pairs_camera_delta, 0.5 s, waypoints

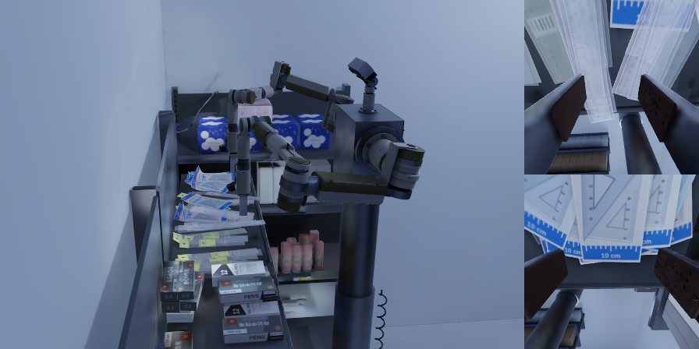R -122 -36 2199, -2 94 35, -11 -35 93, 83. L -65 118 1823, -1 94 34, -3 -34 94, 50. Camera 793, 0 -94 -34

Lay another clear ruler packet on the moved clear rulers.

R: position x=+0 y=+0 z=+0 grip=+1 | L: position x=-19 y=+3 z=+45 rotation rx=+0.0 ry=+11.4 rz=+3.7 grip=-2
